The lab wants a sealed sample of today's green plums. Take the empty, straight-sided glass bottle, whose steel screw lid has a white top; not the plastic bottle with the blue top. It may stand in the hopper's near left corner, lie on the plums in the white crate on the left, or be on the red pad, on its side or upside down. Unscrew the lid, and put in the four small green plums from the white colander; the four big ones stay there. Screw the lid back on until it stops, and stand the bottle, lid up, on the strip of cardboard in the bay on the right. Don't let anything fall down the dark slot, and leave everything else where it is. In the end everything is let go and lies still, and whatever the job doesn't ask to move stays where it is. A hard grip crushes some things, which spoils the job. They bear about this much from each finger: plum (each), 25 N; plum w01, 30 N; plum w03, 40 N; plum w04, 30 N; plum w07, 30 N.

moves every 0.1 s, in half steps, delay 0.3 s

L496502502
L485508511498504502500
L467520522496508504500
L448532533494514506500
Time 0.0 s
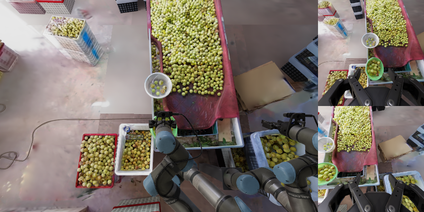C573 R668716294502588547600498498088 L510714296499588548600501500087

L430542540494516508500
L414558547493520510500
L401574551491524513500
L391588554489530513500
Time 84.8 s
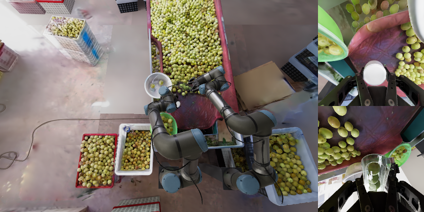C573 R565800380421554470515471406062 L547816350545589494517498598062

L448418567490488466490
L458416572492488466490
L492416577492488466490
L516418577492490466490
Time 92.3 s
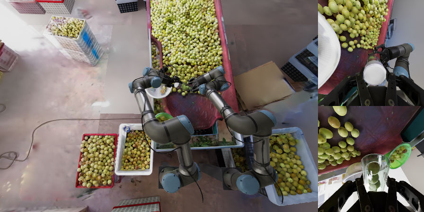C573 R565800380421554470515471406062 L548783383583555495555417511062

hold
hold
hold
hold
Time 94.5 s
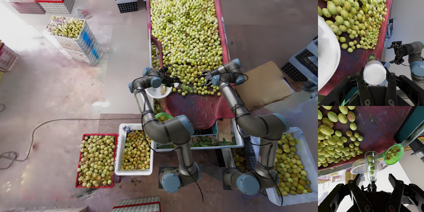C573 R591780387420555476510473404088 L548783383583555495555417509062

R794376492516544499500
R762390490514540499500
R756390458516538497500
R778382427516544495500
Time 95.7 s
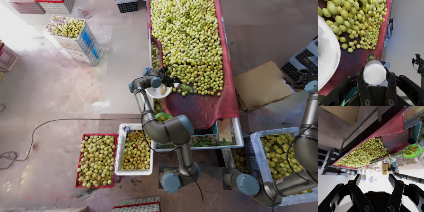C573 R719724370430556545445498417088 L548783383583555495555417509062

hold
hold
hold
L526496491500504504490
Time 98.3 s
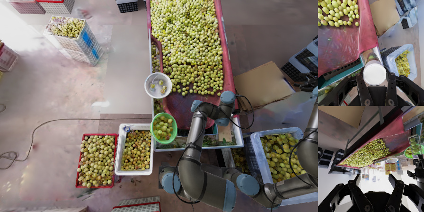C573 R728720365434556550440501420088 L636768316541591492587459473062

L605672440522526543490
L583640443522520533490
L554590459515514521490
L523542481509506510490
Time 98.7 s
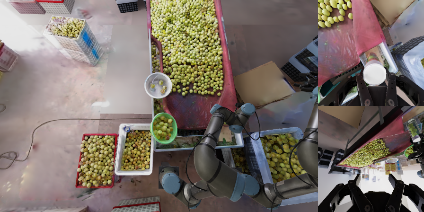C573 R728720365434556550440501420088 L655799308512599498589488456062

L508512496
hold
L500504498
hold
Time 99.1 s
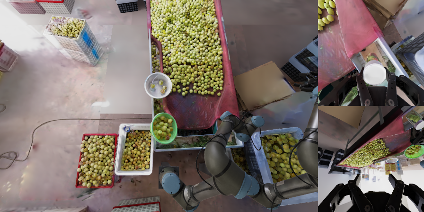C573 R728720365434556550440501420088 L664814301500600507586503449062

hold
L500504498
L500506498
L500506500
L500506500
L500506500
L500506500
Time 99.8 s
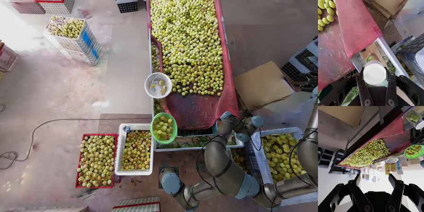C573 R728720365434556550440501420088 L664815301500600507586504449062

L500506500
L500506500
L500506500
L500508500
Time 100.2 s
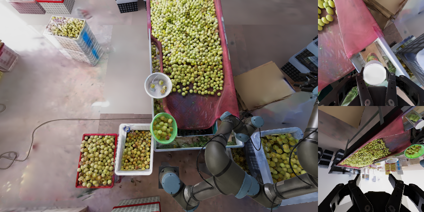C573 R728720365434556550440501420088 L664816301500600507586504449062

L500500500
hold
L500498498
hold
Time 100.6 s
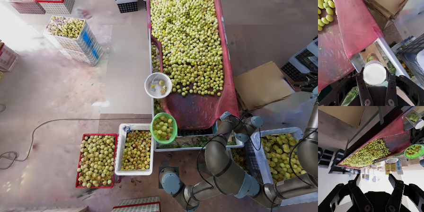C573 R728720365434556550440501420088 L665816302500600507586504449062

hold
hold
hold
L500500500500500500525
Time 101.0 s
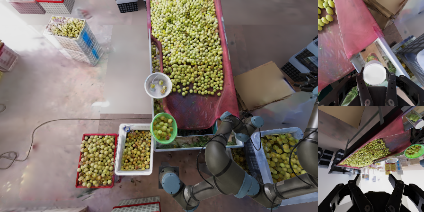C573 R728720365434556550440501420088 L664816301500600507586504449062

L500500500500500500525
L500498500500500500525
L500498500500500500520
L500452498500500500507
L500404494
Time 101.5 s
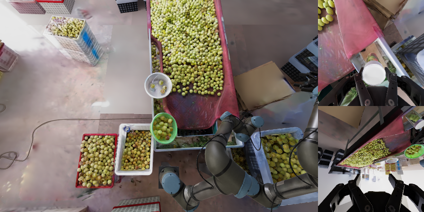C573 R728720365434556550440501420088 L665816301500600507586504449074

L502368492
L499370490
L500418494
L500464498
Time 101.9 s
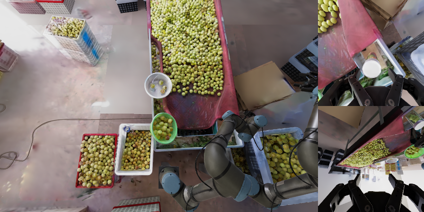C573 R728720365434556550440501420088 L664806301499600507586504449087

hold
hold
hold
hold
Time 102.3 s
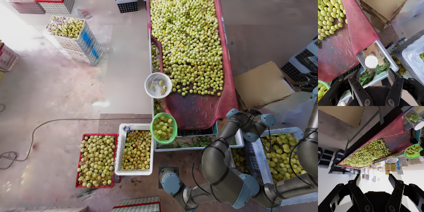C573 R728720365434556550440501420088 L664792300500600507586504449087

hold
hold
hold
hold
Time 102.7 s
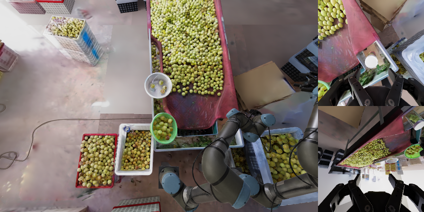C573 R728720365434556550440501420088 L665792300500600507586504449087

hold
hold
hold
hold
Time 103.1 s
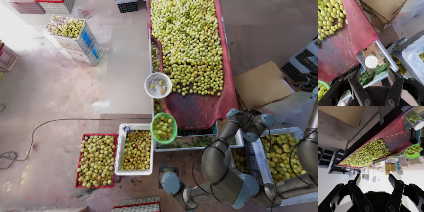C573 R728720365434556550440501420088 L665792300500600507586504449087

hold
hold
hold
hold
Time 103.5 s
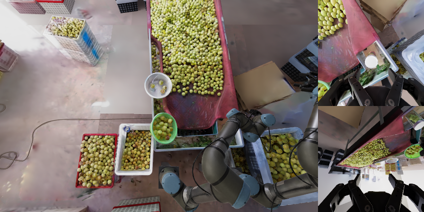C573 R728720365434556550440501420088 L665792300500600507586504449087

done
